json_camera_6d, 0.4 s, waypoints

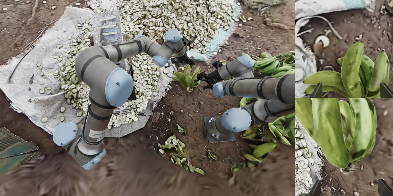R 343 -85 1020, -56 35 75, 79 49 37, 87. L 256 -217 1033, 42 33 85, 85 17 -49, 88. Camera 1032, -1 -39 -92
{"right": {"position": [0.343, -0.085, 1.020], "rotation": [0.242, -0.800, 0.549, 0.791, 0.490, 0.365], "gripper": 0.087}, "left": {"position": [0.256, -0.217, 1.033], "rotation": [0.303, -0.930, 0.207, 0.855, 0.170, -0.490], "gripper": 0.088}}

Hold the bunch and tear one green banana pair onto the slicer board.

{"right": {"position": [0.343, -0.085, 1.021], "rotation": [0.239, -0.808, 0.539, 0.797, 0.481, 0.367], "gripper": 0.087}, "left": {"position": [0.260, -0.214, 1.034], "rotation": [0.301, -0.932, 0.200, 0.852, 0.170, -0.495], "gripper": 0.088}}
